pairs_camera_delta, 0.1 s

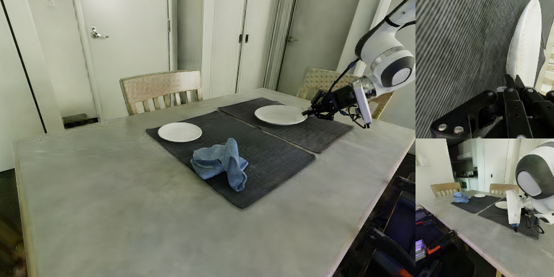R 379 -95 815, -85 40 35, -51 -80 -32, 5. Camera 320, 6 -88 -47

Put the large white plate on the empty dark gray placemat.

position x=-1 y=+7 z=+17 rotation rx=+0.8 ry=-0.1 rz=+1.3 grip=-5
